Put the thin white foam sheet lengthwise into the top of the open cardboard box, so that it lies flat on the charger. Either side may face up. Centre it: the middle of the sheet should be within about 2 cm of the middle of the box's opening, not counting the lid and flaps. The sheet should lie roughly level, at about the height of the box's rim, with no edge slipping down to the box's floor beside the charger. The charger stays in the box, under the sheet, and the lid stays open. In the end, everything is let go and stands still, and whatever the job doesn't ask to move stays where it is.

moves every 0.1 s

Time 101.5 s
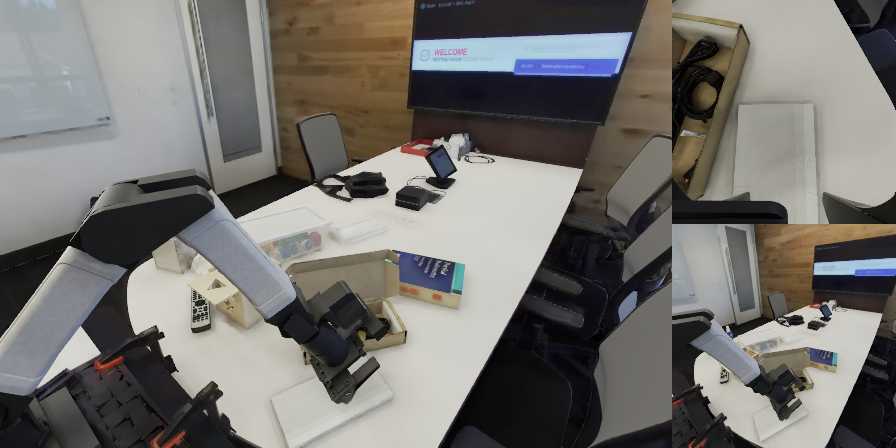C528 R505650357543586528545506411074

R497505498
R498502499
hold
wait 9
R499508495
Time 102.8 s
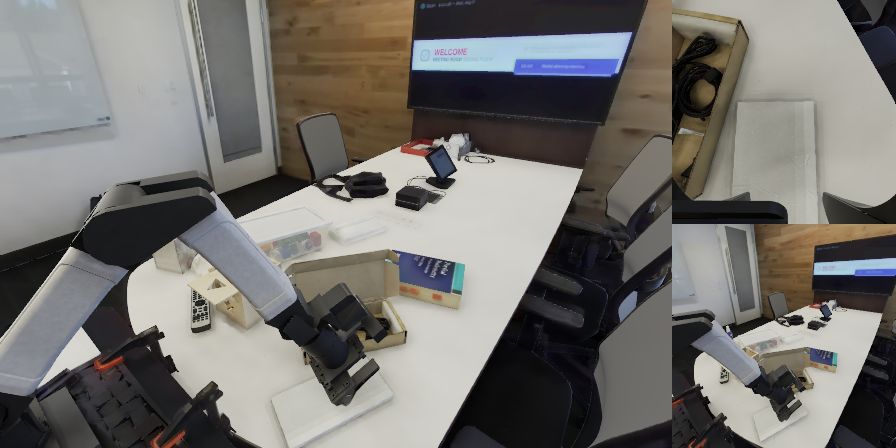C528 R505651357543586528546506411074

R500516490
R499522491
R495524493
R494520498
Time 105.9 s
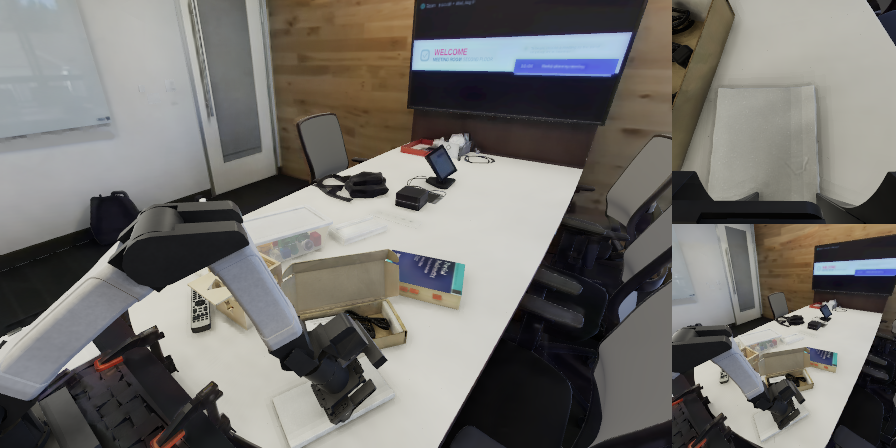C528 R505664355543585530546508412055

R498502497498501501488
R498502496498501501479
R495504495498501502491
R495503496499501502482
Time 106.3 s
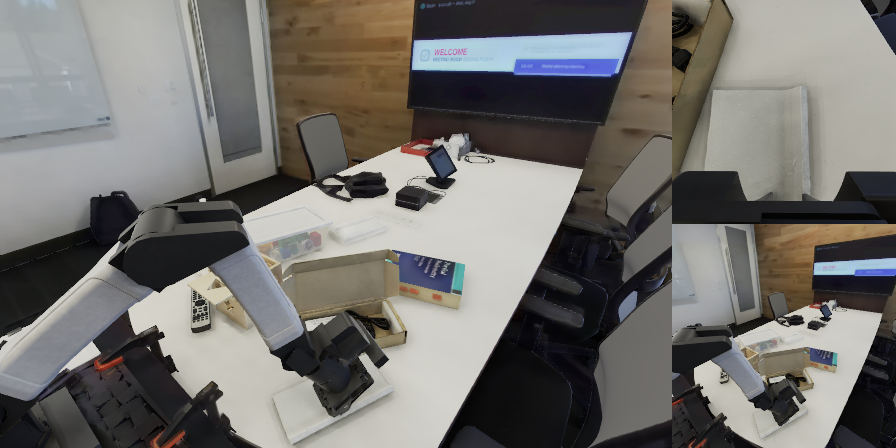C528 R506664355544585530546507411026

R494504496499501502492
R494503496499501503486
R493503497500501503494
R493501498502501504491
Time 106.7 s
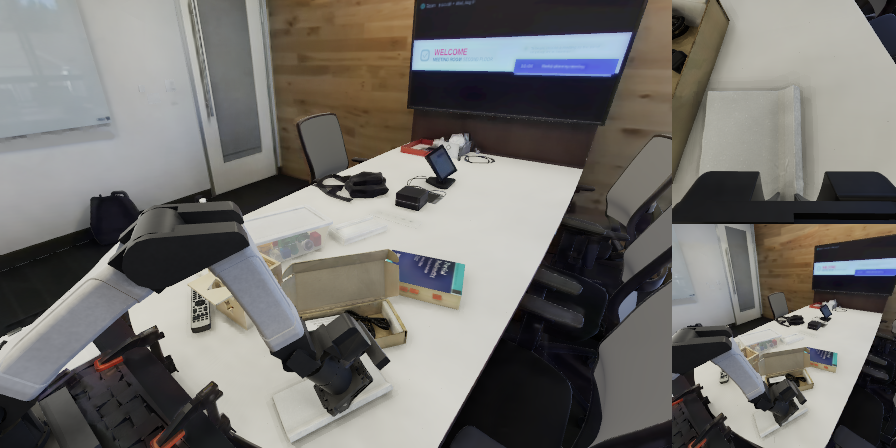C528 R507664355545585529545507411012

R493500499504500505500
R492498500508500507494
R493496502512500508495
R493494503515500509490
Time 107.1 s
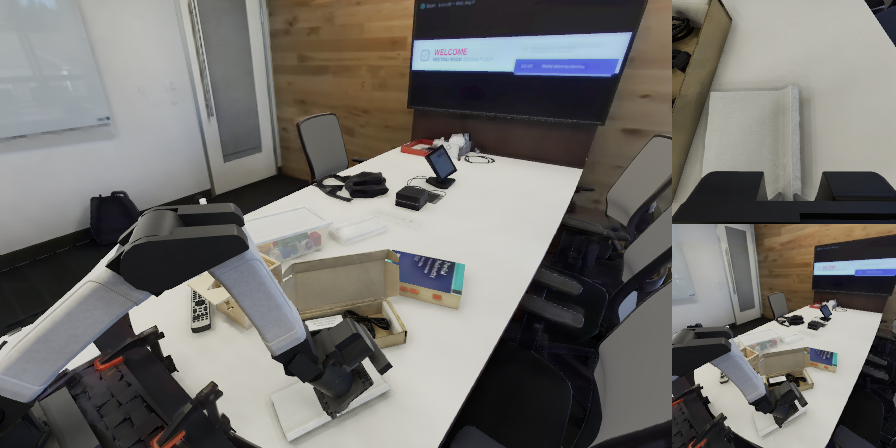C528 R505664354540585535545515412009

R495492503517500510490
R497486504515500508491
R500479506513500505492
R503465508513500504492
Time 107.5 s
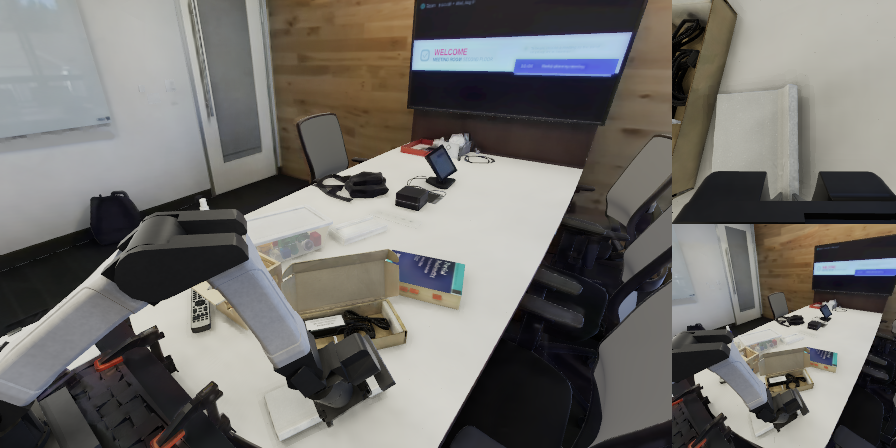C528 R501663354530584545541531414007

R506449509514501504492
R513428509518502502493
R523432510515502496493
R528421511518502495494
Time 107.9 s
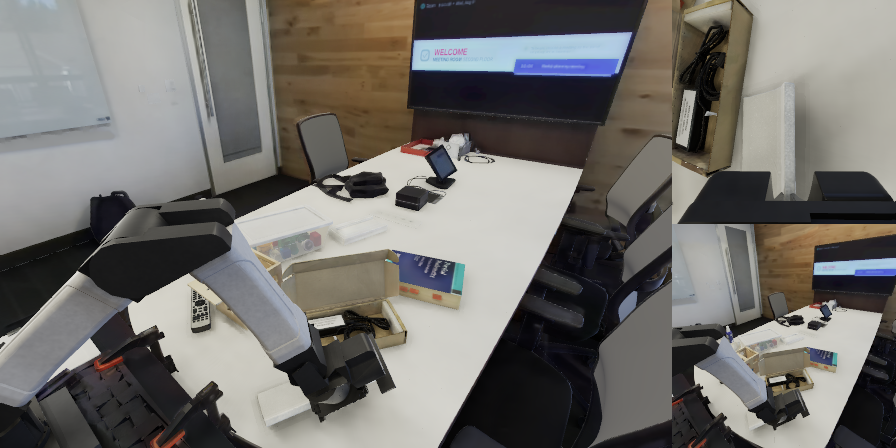C528 R497655354521582553536544418005

R525414511519503497495
R522427509516503496496
R525419509517504495496
R526420522519506498496
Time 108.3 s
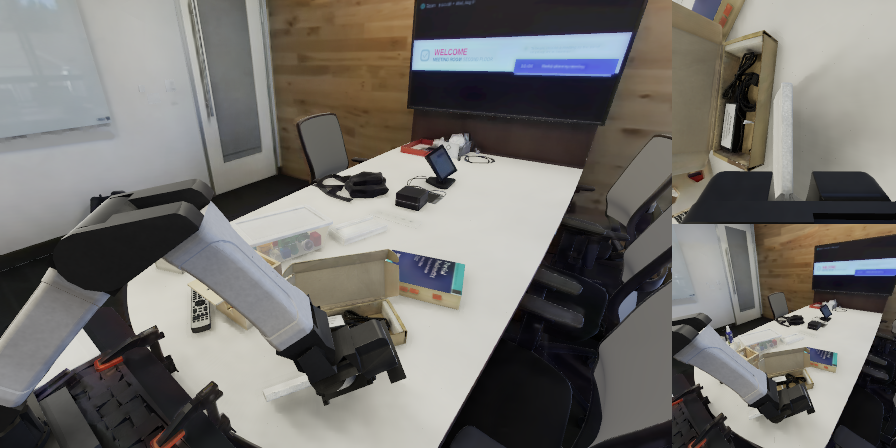C528 R499640356519575564529558424003

R524433520516505496496
R529431530517507496496
R527442537515507497496
R531449544514509497497
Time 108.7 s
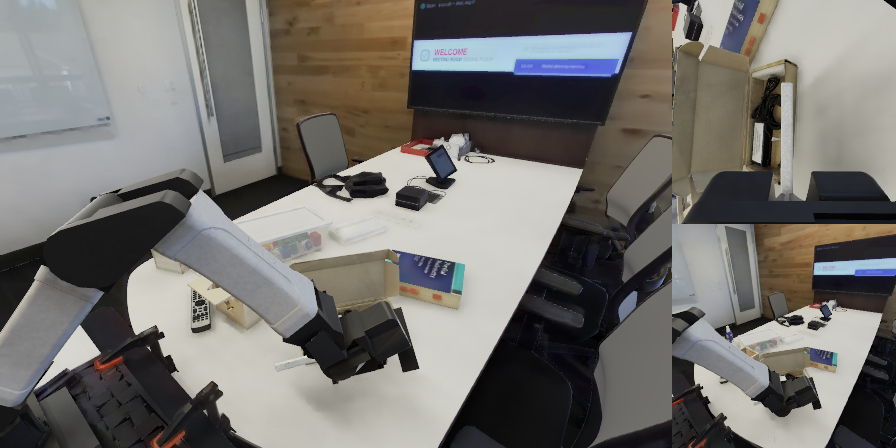C528 R506630362523566571522568430003

R529457551512508497497
R523471552511506501497
R520485546509505503497
R517494538508505503497
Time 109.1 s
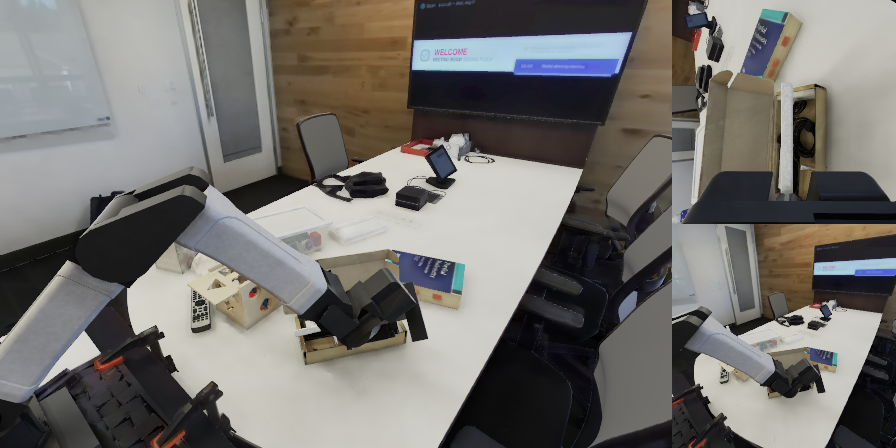C528 R512626377526560576519574435003

R516494531507504502497
R516489527506503500497
R516486523505502498497
R514485520505501497497
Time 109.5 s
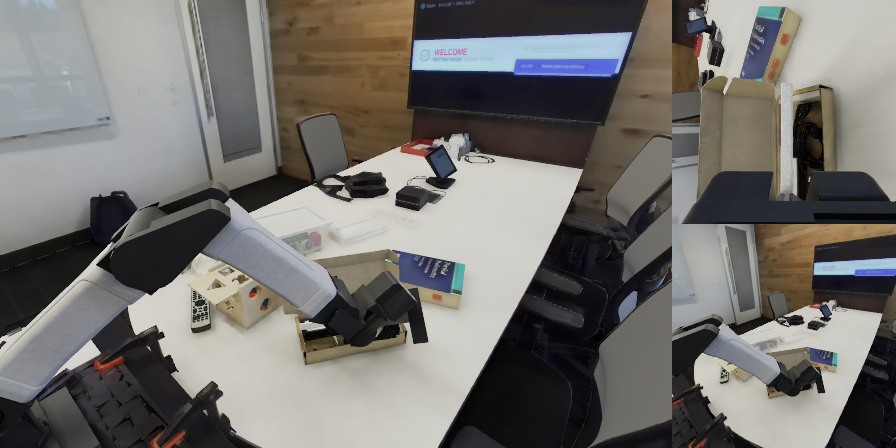C528 R514630383526559577514576437003

R513485518504500497497
R511486517504500497497
R510484515504500497497
R509484515504500497497
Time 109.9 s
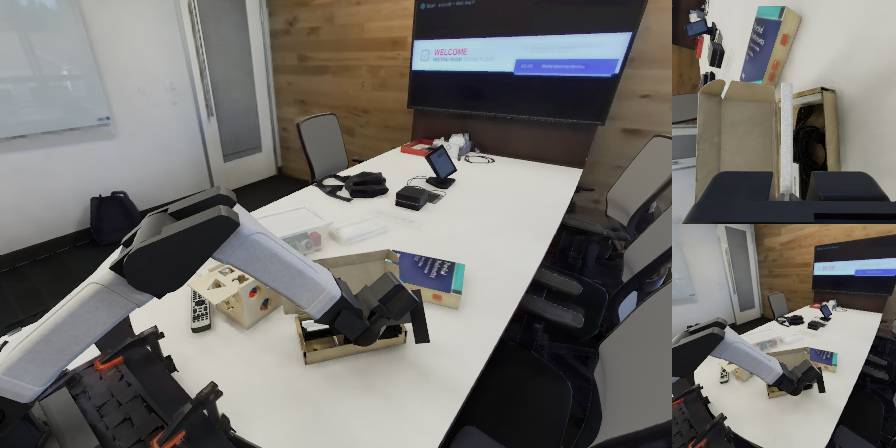C528 R516631385525558577512578438003

R510484516504499496497
R510484516504499496497
R509483514504499496497
R507481512504499496497
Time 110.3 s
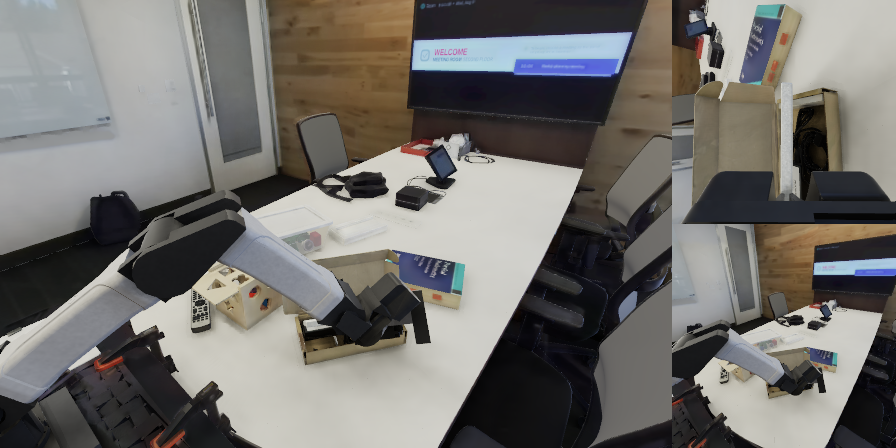C528 R516633387525558578512578438003

R507480511503499495497
R507479511503499495497
R507479510503499495497
R508479510503499495497
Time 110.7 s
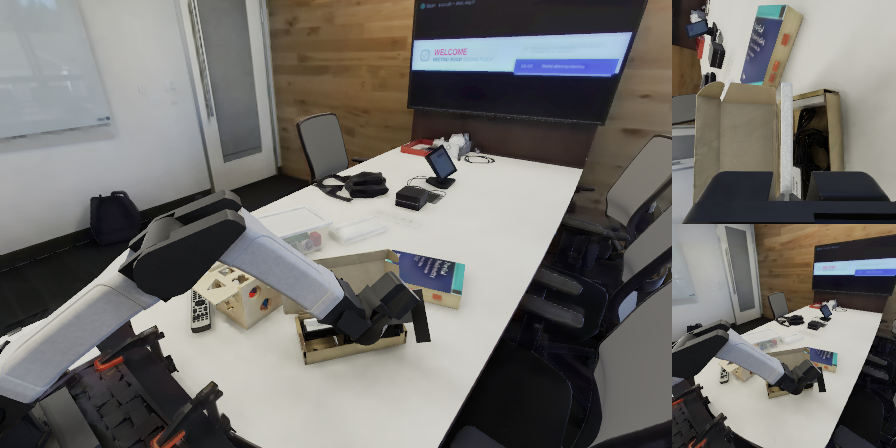C528 R517632388525557578512578439003

R507481509503499496497
R505485506502500497497
R502489503
R501492501
